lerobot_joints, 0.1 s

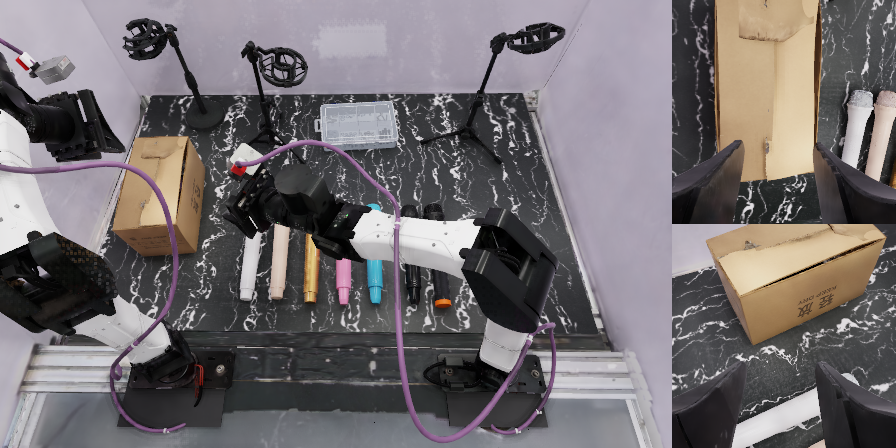R joints 60 103 72 21 -5 0, 261 188 214, 40 90 -19, 91 -41 -1, 50. L joints 29 93 105 -70 25 12, 342 421 275, 63 -13 -77, 9 -97 24, 50. Camera -131 -17 834, 49 2 -87, 1 -100 -2
{"right_j1.pos": 60.4, "right_j2.pos": 103.4, "right_j3.pos": 71.8, "right_j4.pos": 21.4, "right_j5.pos": -5.4, "right_j6.pos": -0.1, "right_grip.pos": 58, "left_j1.pos": 29.0, "left_j2.pos": 92.8, "left_j3.pos": 105.3, "left_j4.pos": -70.0, "left_j5.pos": 25.2, "left_j6.pos": 11.7, "left_grip.pos": 58}

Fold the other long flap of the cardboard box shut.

{"right_j1.pos": 59.7, "right_j2.pos": 102.4, "right_j3.pos": 69.6, "right_j4.pos": 24.0, "right_j5.pos": -5.6, "right_j6.pos": -0.2, "right_grip.pos": 58, "left_j1.pos": 28.9, "left_j2.pos": 93.1, "left_j3.pos": 105.1, "left_j4.pos": -70.6, "left_j5.pos": 25.0, "left_j6.pos": 11.6, "left_grip.pos": 58}
